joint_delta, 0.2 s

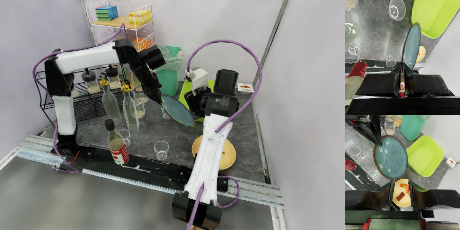R joints -7 31 58 -66 -37 -40, 148 -231 263, 70 54 -47, 68 -69 23, 41. L joints -64 106 111 -72 -14 -85, 200 -72 228, 38 -24 -89, 35 -85 38, 4. Camera -359 -259 682, 72 17 -68, 23 -97 0

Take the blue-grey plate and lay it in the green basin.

R708496535535757617499 L526497503519525518496
